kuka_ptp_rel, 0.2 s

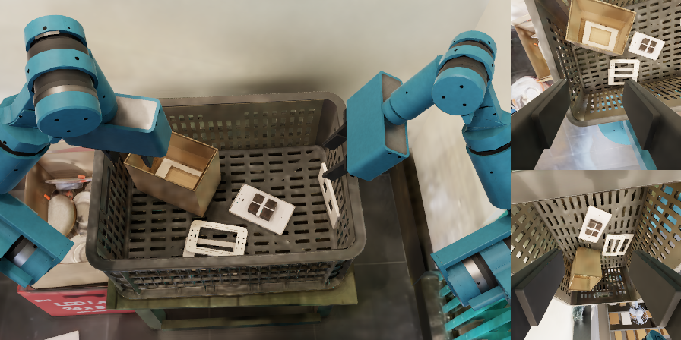R joints 153 -98 61 80 53 -114 -25, 504 -127 777, 1 46 -89, -99 13 5, 54. L joints -147 -98 137 -105 -47 135 -65, 478 189 863, 13 -3 -99, -20 -98 0, 46. Camera 90 22 1542, 46 -2 -89, -5 -100 0

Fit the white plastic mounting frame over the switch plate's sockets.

R: PTP_REL {A1 0.86, A2 0.02, A3 8.24, A4 1.93, A5 0.61, A6 -5.79, A7 -6.68}
R: GRIP(55.2)
L: GRIP(45.7)
